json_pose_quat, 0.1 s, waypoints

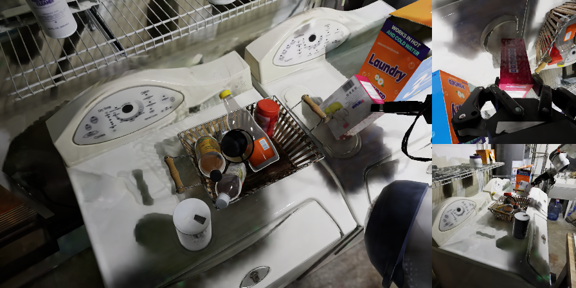R 534 -421 165, 70 34 -63, -2 88 47, 66. Camera 197 179 773, 53 -20 -83, -36 -93 0
{"arm": {"position": [0.534, -0.421, 0.165], "rotation": [0.369, 0.083, 0.898, 0.225], "gripper": 0.066}}

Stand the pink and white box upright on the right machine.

{"arm": {"position": [0.549, -0.409, 0.166], "rotation": [0.351, 0.012, 0.924, 0.150], "gripper": 0.027}}
